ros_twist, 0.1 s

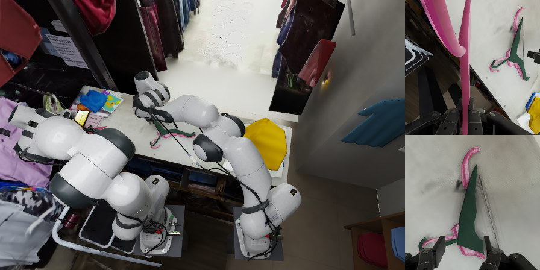R 543 303 110, 0 0 -100, 68 -73 0, 56. L 312 531 246, 15 -47 -87, 62 -64 45, 9. Camera -171 -3 1184, 50 3 -87, 3 -100 -1

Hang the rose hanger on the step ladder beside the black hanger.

right_twist: {linear: {x: 0.000, y: 0.000, z: 0.000}, angular: {x: 0.00, y: 0.00, z: 0.00}}
right_gripper: {position: 0.057}
left_twist: {linear: {x: -0.126, y: 0.073, z: -0.019}, angular: {x: 0.08, y: 0.23, z: 0.17}}
left_gripper: {position: 0.000}
